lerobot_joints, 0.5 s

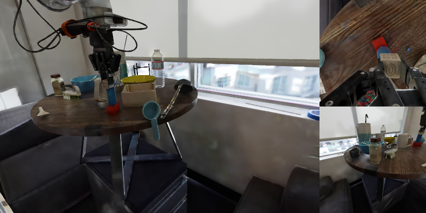R joints -7 -18 -8 -129 -3 110 -13, 435 -120 119, -3 0 -100, -3 100 0, 29. Camera 70 -610 241, 75 55 -37, 58 -81 -5
{"j1.pos": -6.7, "j2.pos": -18.1, "j3.pos": -7.6, "j4.pos": -129.3, "j5.pos": -2.9, "j6.pos": 110.4, "j7.pos": -13.4, "grip.pos": 33}

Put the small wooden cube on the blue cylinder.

{"j1.pos": -6.9, "j2.pos": -18.3, "j3.pos": -7.6, "j4.pos": -130.5, "j5.pos": -3.0, "j6.pos": 112.8, "j7.pos": -13.7, "grip.pos": 0}
